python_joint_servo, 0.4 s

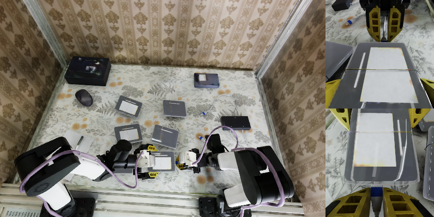R joints 9 87 15 5 -57 -77, 176 -131 26, 6 86 -51, 98 4 19, 12. L joints -54 100 22 47 26 26, 173 -29 49, 13 -88 -46, -98 -6 -16, 83. Camera -83 -50 884, 53 -1 -85, 0 -100 1
right.servo_j([0.151, 1.525, 0.265, 0.084, -0.992, -1.335])
right.gripper.move(0.012)
left.servo_j([-0.946, 1.739, 0.389, 0.812, 0.459, 0.458])
left.gripper.move(0.083)

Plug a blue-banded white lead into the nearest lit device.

right.servo_j([0.180, 1.511, 0.279, 0.111, -1.144, -1.333])
right.gripper.move(0.000)
left.servo_j([-0.965, 1.748, 0.421, 0.873, 0.492, 0.458])
left.gripper.move(0.043)
